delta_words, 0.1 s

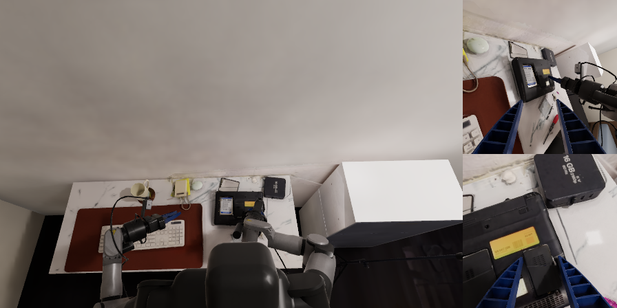R 108 1318 330, 18 81 56, 94 2 -33, 49. L -271 1151 281, 80 38 46, 54 -79 -29, 46. Camera 1366, -1 89 45, 100 2 0

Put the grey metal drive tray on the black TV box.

R up 5 tipaway 0 close 1 L right 0 tipaway 0 close 1
